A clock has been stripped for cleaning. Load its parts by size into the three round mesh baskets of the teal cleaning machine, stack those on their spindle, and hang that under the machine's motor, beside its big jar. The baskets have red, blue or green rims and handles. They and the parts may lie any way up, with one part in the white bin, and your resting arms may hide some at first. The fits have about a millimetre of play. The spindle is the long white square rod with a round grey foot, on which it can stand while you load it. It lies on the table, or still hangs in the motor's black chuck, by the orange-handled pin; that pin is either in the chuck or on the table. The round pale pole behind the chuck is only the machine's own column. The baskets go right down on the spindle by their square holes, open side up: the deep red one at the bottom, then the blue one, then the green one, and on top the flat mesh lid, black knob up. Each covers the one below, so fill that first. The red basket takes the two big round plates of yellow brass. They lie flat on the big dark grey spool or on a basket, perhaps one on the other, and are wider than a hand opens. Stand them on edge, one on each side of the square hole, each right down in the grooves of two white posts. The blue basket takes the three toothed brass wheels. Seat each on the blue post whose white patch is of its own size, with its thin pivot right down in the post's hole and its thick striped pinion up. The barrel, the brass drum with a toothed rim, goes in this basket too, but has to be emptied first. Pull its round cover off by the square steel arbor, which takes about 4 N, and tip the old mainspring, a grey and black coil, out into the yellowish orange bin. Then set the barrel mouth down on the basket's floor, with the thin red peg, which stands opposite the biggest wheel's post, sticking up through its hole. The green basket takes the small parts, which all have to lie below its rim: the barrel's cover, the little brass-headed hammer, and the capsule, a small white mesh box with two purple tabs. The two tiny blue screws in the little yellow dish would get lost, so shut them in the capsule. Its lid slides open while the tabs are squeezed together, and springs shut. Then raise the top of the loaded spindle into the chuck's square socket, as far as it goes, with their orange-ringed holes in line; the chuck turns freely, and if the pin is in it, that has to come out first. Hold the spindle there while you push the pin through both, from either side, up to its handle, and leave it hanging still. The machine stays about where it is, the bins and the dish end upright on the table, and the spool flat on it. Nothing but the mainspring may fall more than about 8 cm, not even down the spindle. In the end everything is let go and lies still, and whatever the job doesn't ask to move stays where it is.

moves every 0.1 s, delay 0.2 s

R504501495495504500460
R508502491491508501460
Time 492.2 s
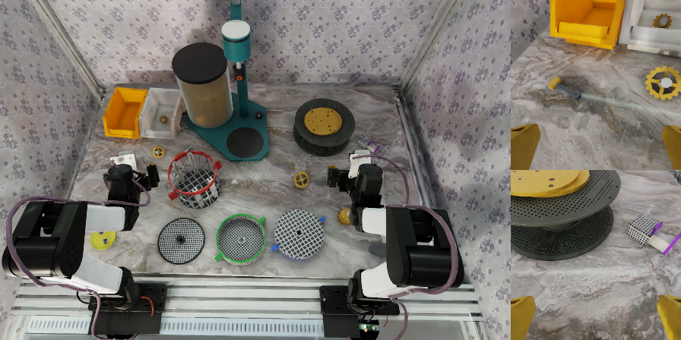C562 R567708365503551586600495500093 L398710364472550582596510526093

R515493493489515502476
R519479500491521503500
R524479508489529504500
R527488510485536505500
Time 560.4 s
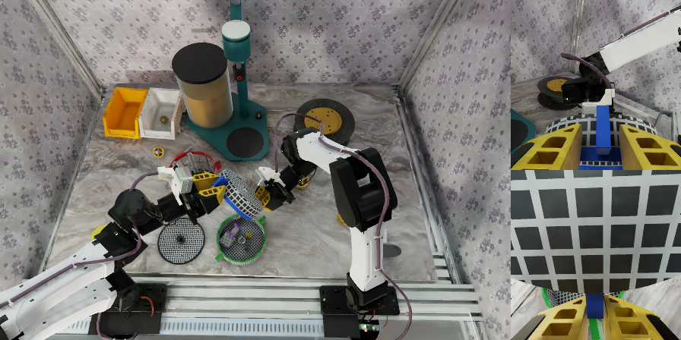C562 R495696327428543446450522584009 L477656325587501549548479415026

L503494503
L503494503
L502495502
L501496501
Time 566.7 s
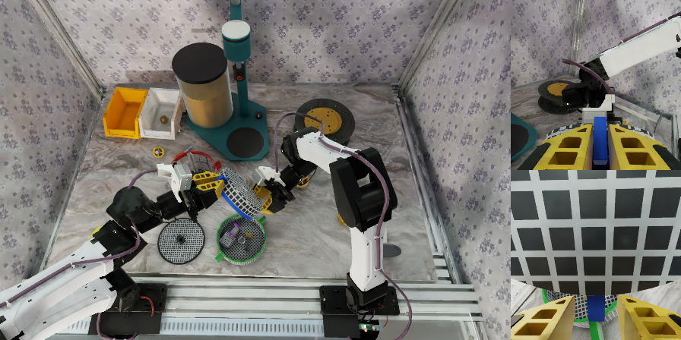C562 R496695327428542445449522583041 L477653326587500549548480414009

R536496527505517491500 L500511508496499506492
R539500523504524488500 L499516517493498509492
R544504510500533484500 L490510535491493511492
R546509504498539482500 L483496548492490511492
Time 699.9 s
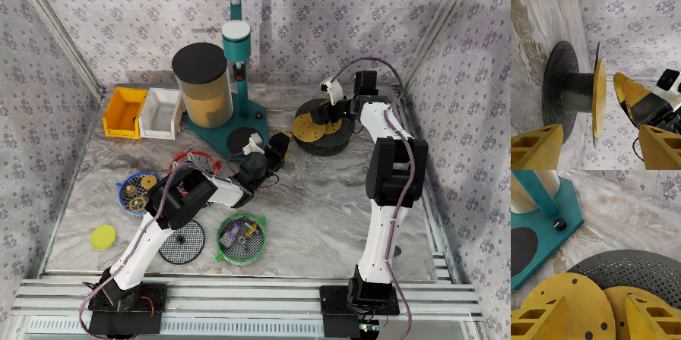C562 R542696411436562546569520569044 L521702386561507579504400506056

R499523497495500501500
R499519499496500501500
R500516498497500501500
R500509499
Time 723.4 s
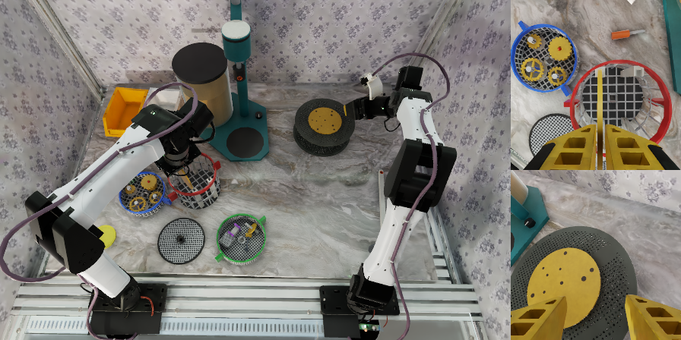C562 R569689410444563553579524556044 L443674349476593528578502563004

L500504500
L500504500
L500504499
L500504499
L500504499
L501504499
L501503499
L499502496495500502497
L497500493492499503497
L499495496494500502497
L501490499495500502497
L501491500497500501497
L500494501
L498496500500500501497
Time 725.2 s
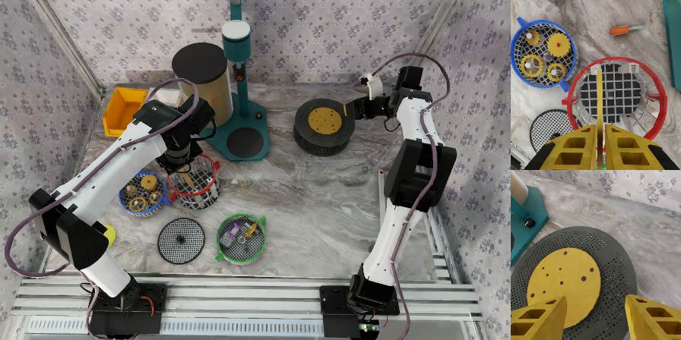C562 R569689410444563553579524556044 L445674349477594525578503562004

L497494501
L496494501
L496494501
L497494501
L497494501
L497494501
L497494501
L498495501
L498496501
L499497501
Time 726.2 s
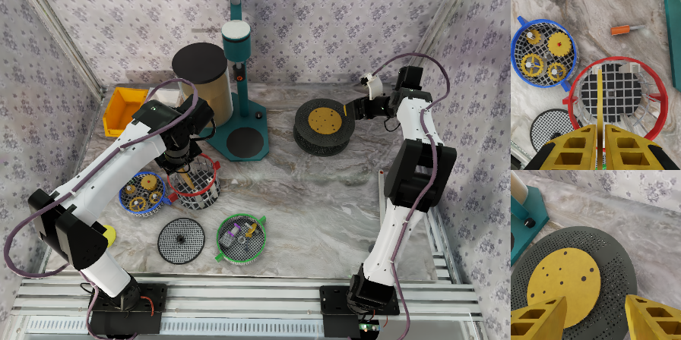C562 R569689410444563553579524556044 L444673349477594525578502563004

L499497501
L499497501
L499498500
hold
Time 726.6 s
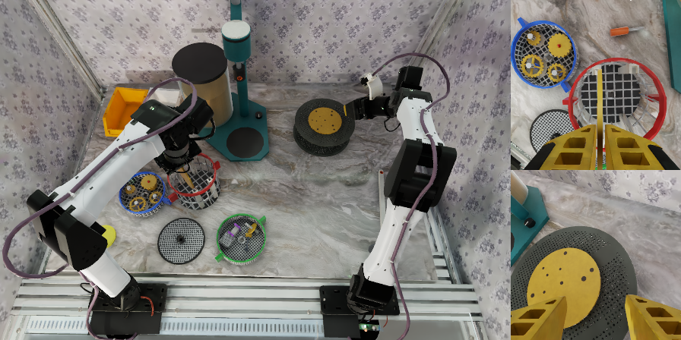C562 R569689410444563553579524556044 L444672349477594526578502563004

hold
hold
hold
hold
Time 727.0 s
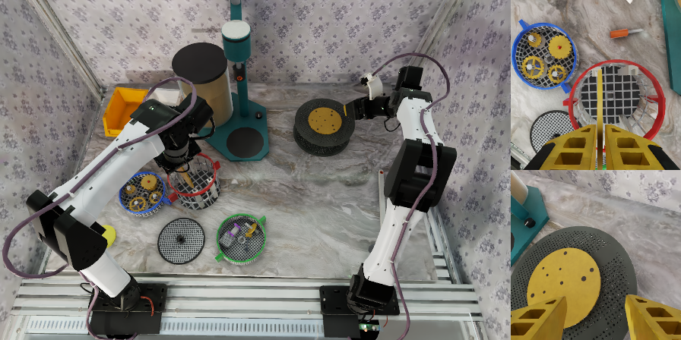C562 R569689410444563553579524556044 L444672349477594526578502563004

hold
L500501500502499501497
L500502499503498501497
L500504498502498501497
L499508496
L500510497
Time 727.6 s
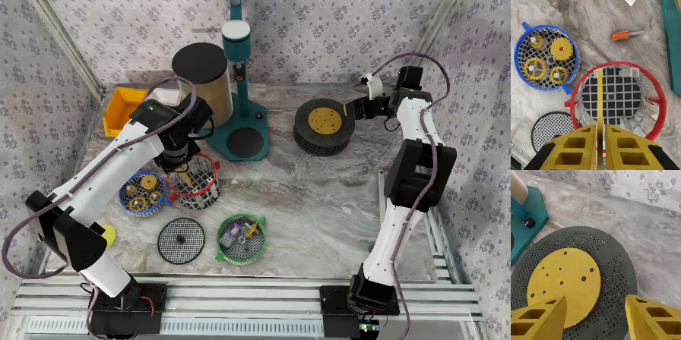C562 R569689410444563553579524556044 L443671349476593527577502564004

L502510498
L504507501
L504507501
L504507501
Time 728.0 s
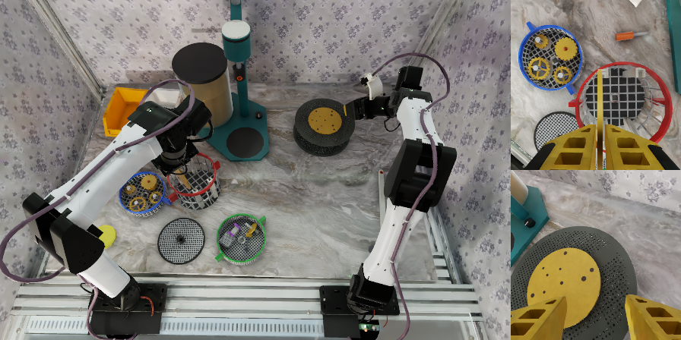C562 R569689410444563553579524556044 L442672348474593527577503564004

L504507501
L504506501
L504503502
L503501502
L501500502
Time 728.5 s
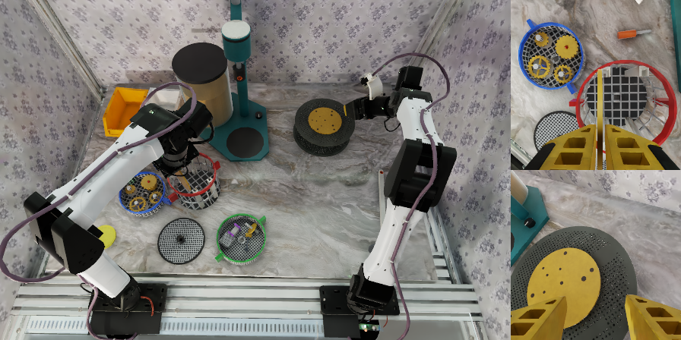C562 R569689410444563553579524556044 L442674348474593526576503564004

hold
hold
hold
hold
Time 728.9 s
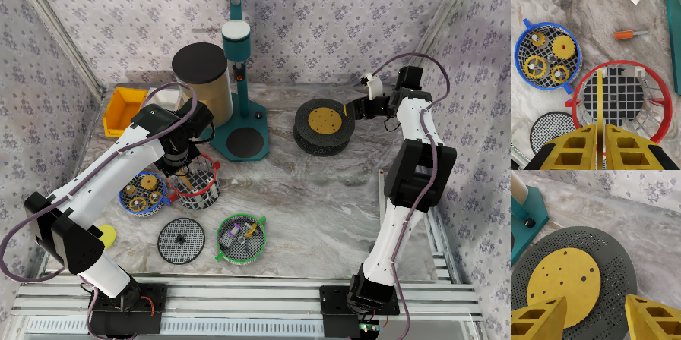C562 R569689410444563553579524556044 L443674348475593527576502565004

L501503500498500500497
L502505500
L501505501
L500506501498499499497
L500507501
L501507500
L502506500
L502506500
L501506500
L501506500
L502506500
L502505500
L502505499
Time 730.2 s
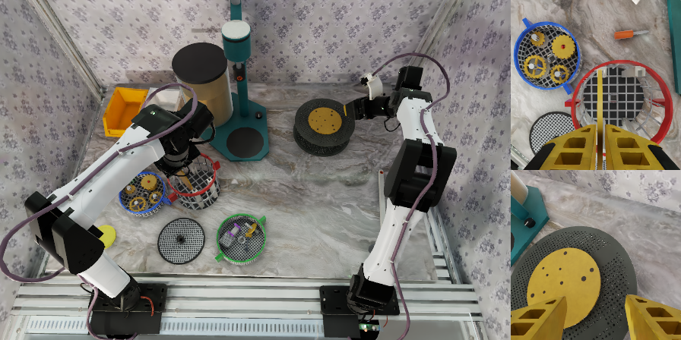C562 R569689410444563553579524556044 L443674348475593527576502565004

L502505499
L502505500
L502505500
L502504499
L502504500
L502504500
L502504500
L502504500
L501504500
L499498496497500502497
L496493492495500503497
L498487495497500502497
L499482497499500500497
L500483498
L499485498502500499497
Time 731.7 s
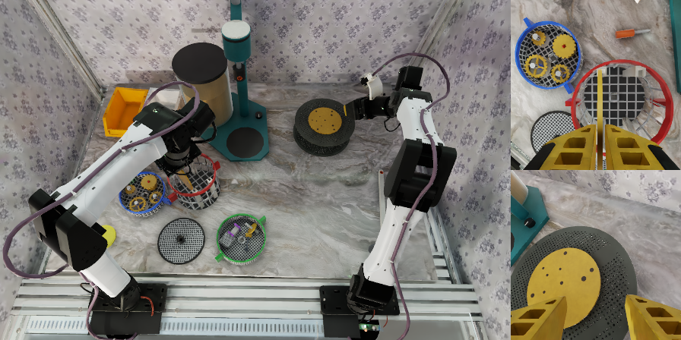C562 R569689410444563553579524556044 L444674349474593524576504565004

L496490498
L495493499
L495493499
L495493499503500502497
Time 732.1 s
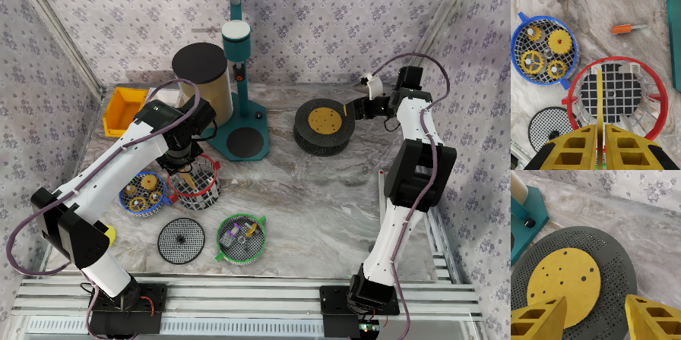C562 R569689410444563553579524556044 L445674349476594524576503565004

L495491500503500502497
L495490500503501502497
L495489500503501502497
L495489500503501502497
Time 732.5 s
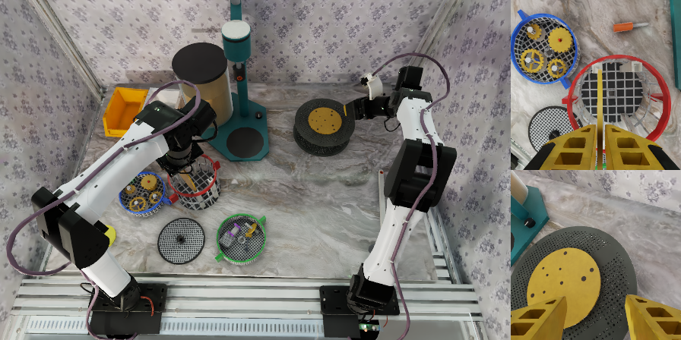C562 R569689410444563553579524556044 L445675348476594523576503565004

L495490500503501502497
L495490500503501502497
L495490500503500501497
L495490500503500501497
L496491500503500501497
L496491500
L497492499
L499495499
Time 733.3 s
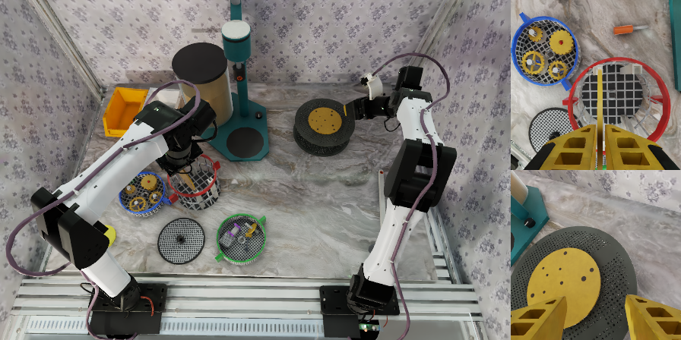C562 R569689410444563553579524556044 L444674349475594525576503565004

L500498499
hold
hold
hold
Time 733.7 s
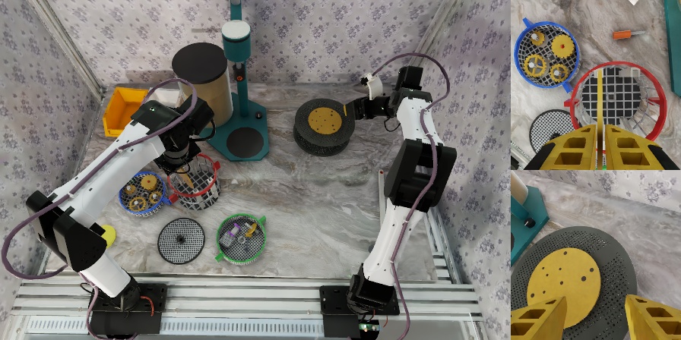C562 R569689410444563553579524556044 L444672349475593526576502565004

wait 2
L502502500500500499497
L503503499501499498497
L502505498501498498497
L501507497500497498497
L501507498500497498497
L501507498
L502507498
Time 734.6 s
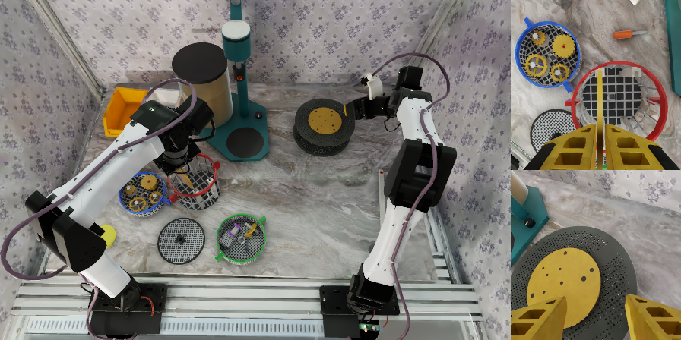C562 R569689410444563553579524556044 L443672348475593526575502566004

L501507499
L501507498
L502507498
L503505500
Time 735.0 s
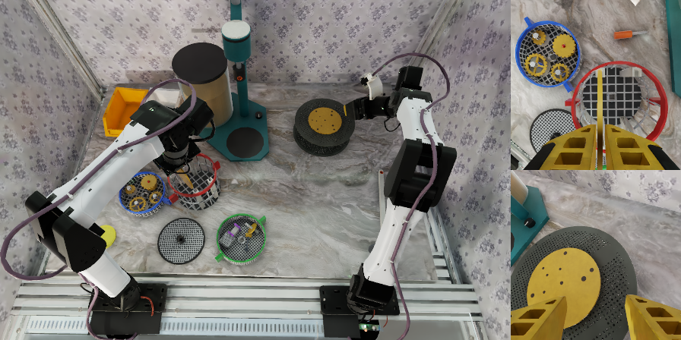C562 R569689410444563553579524556044 L443672348475593526575502566004

L503502501
L503501501
L503501501
L503501500
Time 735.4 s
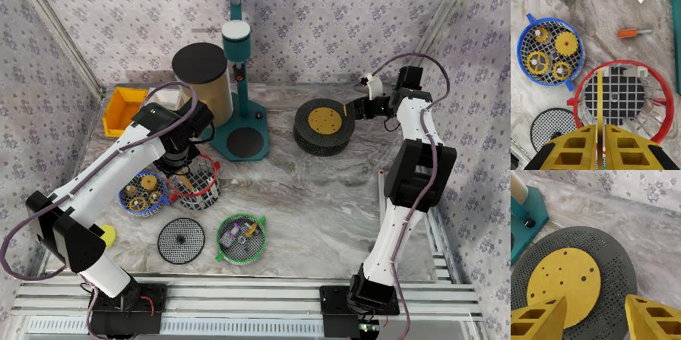C562 R569689410444563553579524556044 L443673348475593526574502567004

L502501500
hold
hold
hold
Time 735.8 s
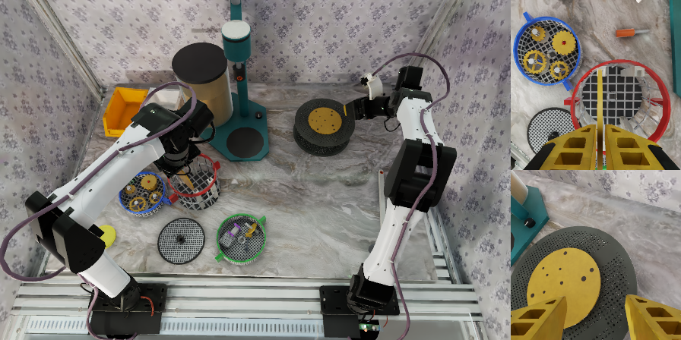C562 R569689410444563553579524556044 L443674348476594525574501567004

hold
L500500501501501501497
L500500503502500501497
L500502502
L500503501
L499503500
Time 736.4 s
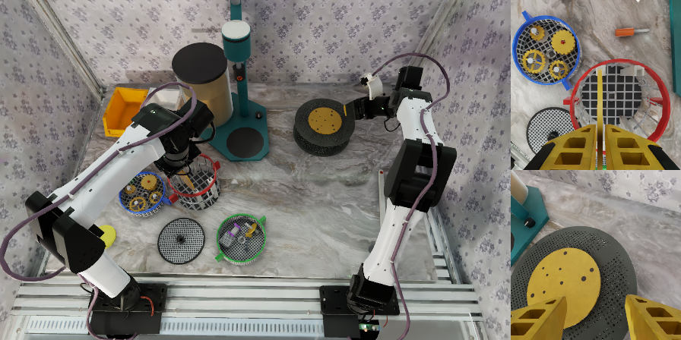C562 R569689410444563553579524556044 L444674348476594526574501567004

L499501500
hold
L499498501
L499498501
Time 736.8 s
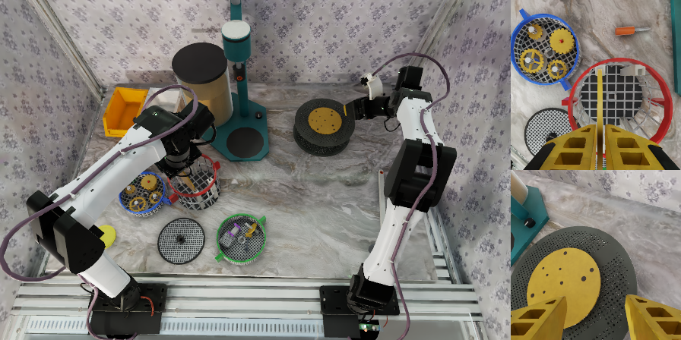C562 R569689410444563553579524556044 L444675348476594526574500567004

L499498501
L499498501
L499498501
L498499501
L498499501
L498499501
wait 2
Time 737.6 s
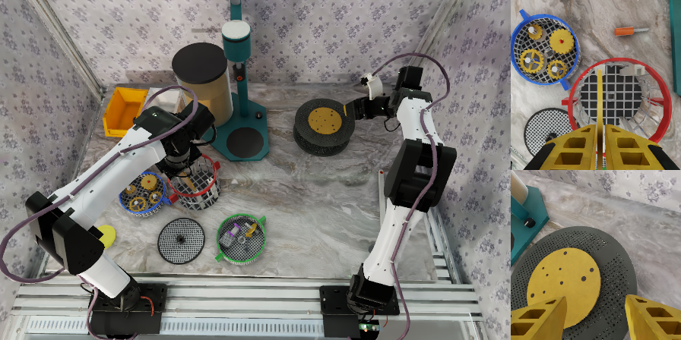C562 R569689410444563553579524556044 L444675348476593527574500567004

hold
L501502502
L502504504501500499497
L502507503
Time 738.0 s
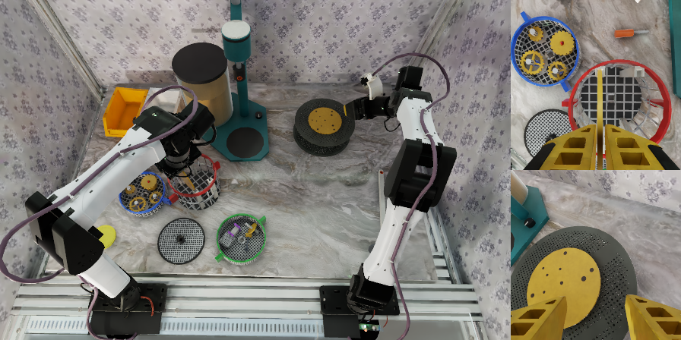C562 R569689410444563553579524556044 L444675348475593527574500567004

L502510503
L502509502
L502505503
L502505503
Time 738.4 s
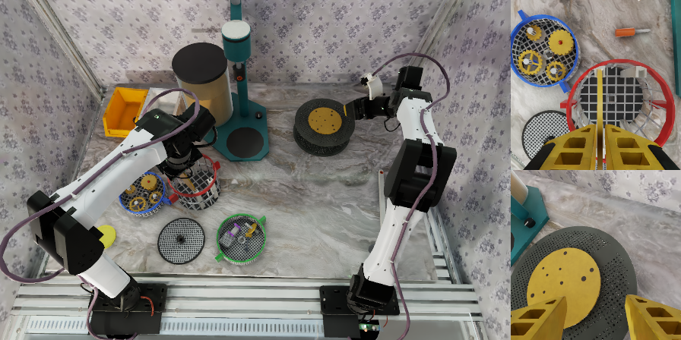C562 R569689410444563553579524556044 L444678348475593527574501567004

L502506502
L501508502
L502506502
L502505502
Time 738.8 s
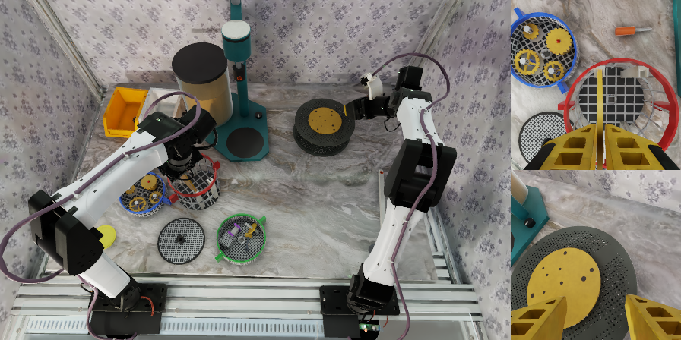C562 R569689410444563553579524556044 L444680348475593527574500567004

L502506503
L501508502
L502506502
L502506502
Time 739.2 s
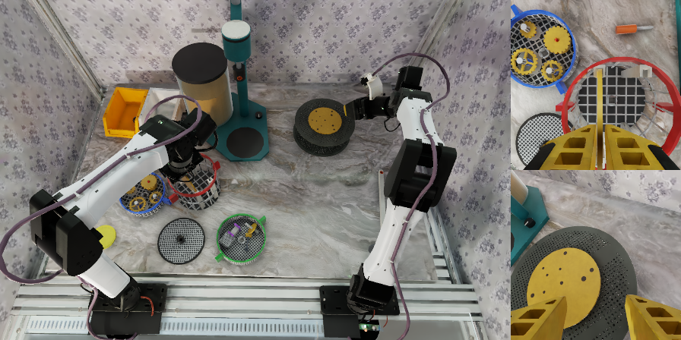C562 R569689410444563553579524556044 L444682348475593527574500567004

L502506502
L501508502
L502505502
L502505502
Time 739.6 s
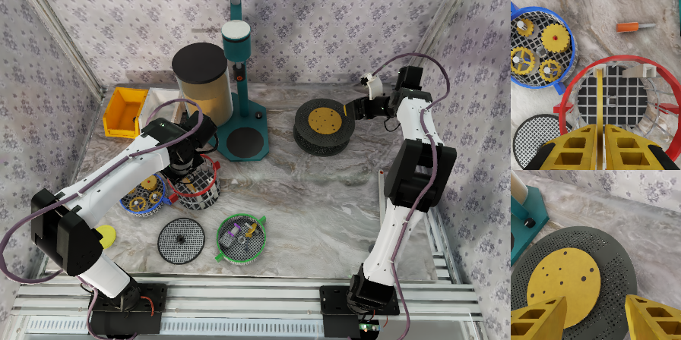C562 R569689410444563553579524556044 L444684348475593527574500567004

L502506503
L501509502
L501507502
L502507502
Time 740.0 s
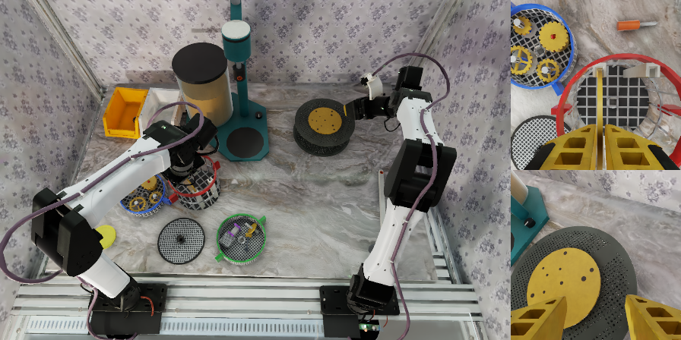C562 R569689410444563553579524556044 L444686348475593527574500567004

L502507503500501500497
L502509502
L501510502
L501511502
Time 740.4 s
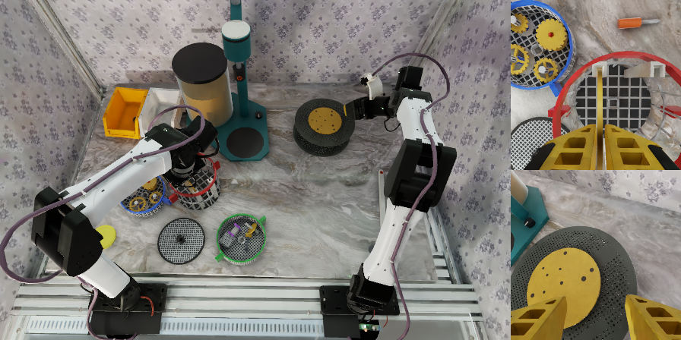C562 R569689410444563553579524556044 L444688348475593527574500567004

L501511502
L502510502
L501511502
L501511502
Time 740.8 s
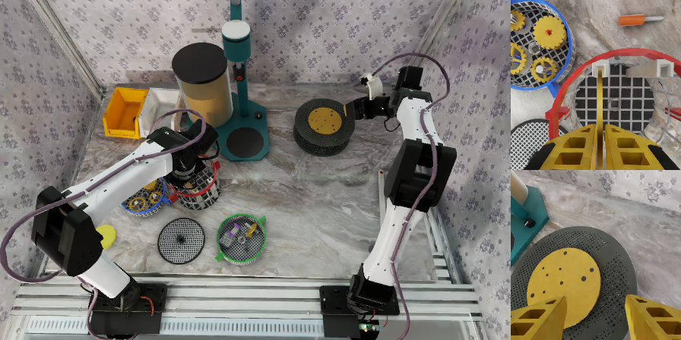C562 R569689410444563553579524556044 L443691348475593527574500567004

L501510502
L501509501
L501509501
L500509500
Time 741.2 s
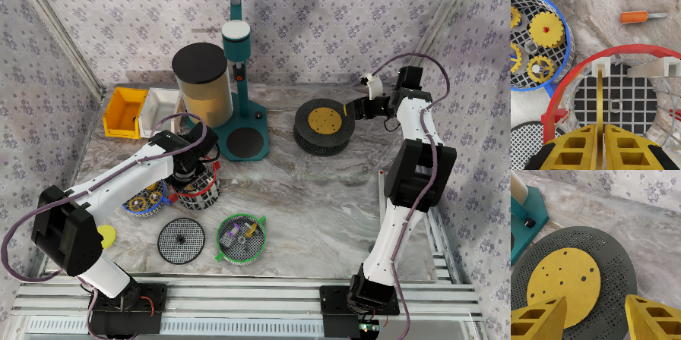C562 R569689410444563553579524556044 L443694348475593528574500567004

L500508500
L501505500
L501503500
L500503500
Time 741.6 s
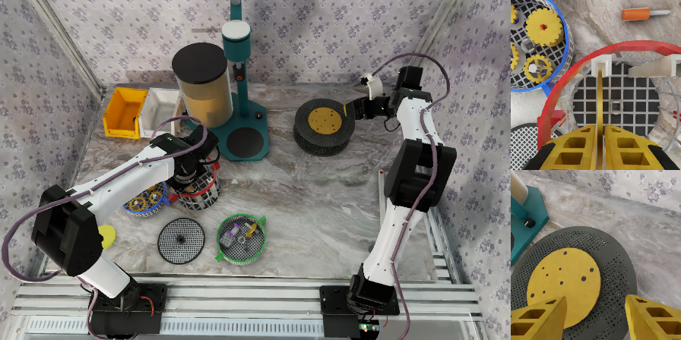C562 R569689410444563553579524556044 L443695348475593528574500567004

L500503500
L500503500
L500503500
L501503500
L500503500
L500503500
L501503500
L501503500
L500503500
L500503500
L500503500498500500514
L500503500498500500508
L500503500498500500505
L500502499
L500502499
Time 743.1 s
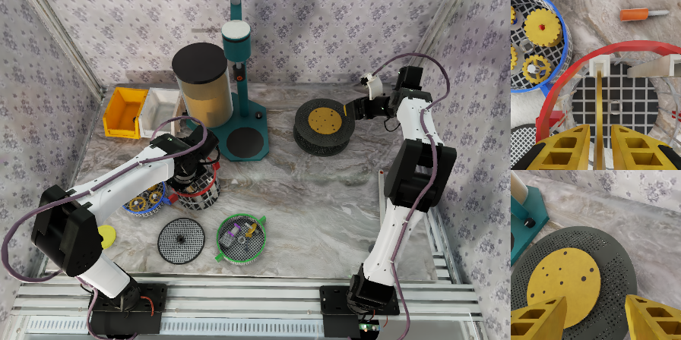C562 R569689410444563553579524556044 L443696348476593528574499567012

L501502498
L501502499
L502501500
L501500500
L502499500
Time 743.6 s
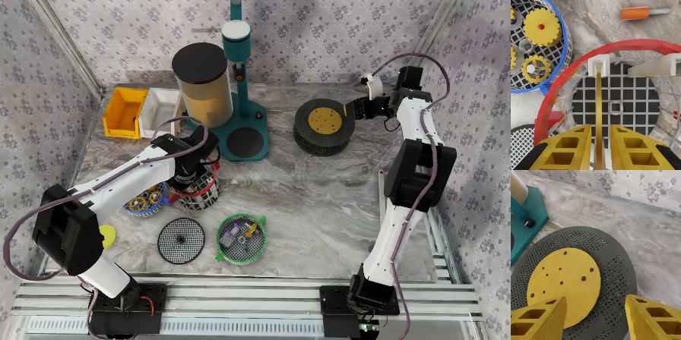C562 R569689410444563553579524556044 L443696348475593528574500567012

L502498500
L501498500
L501498500
L501498500
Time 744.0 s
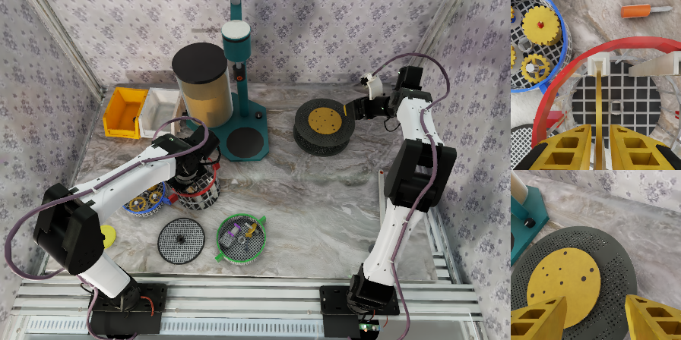C562 R569689410444563553579524556044 L444697348475593527574500567012

hold
hold
hold
hold
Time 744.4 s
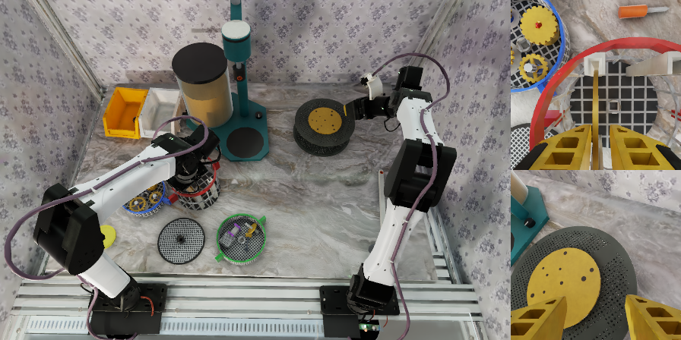C562 R569689410444563553579524556044 L444696349476593528574499567012

hold
hold
hold
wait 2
R495506496493503497500 L498488494500499500511
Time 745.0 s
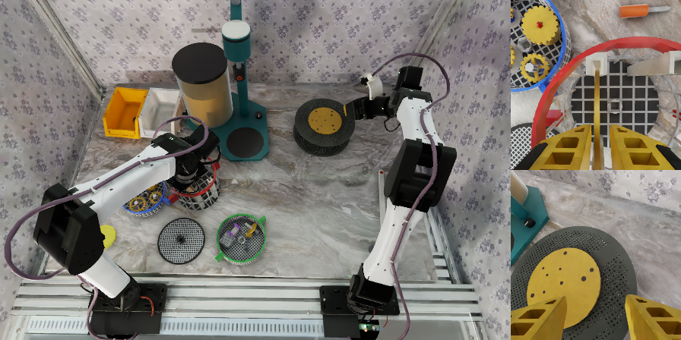C562 R569689410444563553579524556044 L444696348476593527574500567012

R490511492485505495500 L497476489499498501511
R483505499485504492500 L510467492502498494506
R475497507488501491500 L524463497506498487500
R477499511492500493500 L549457513517500476500
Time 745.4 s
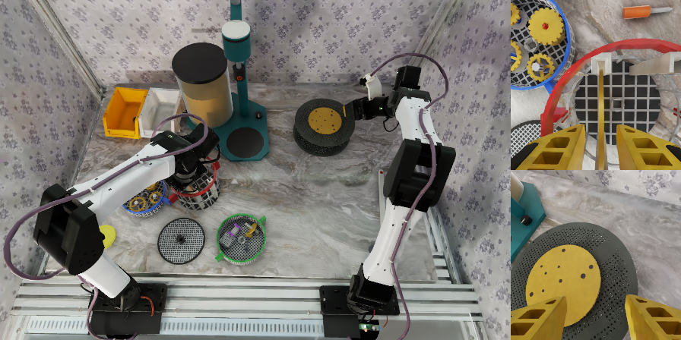C562 R567690410447568551581524553044 L444692348475593526574501567022

R483507508493500496500 L567450529527501467500
R494519499491501498500 L577453536532502461500
R499526494491502499500 L582457540535502457500
R502520493492502499500 L581463539535502457500
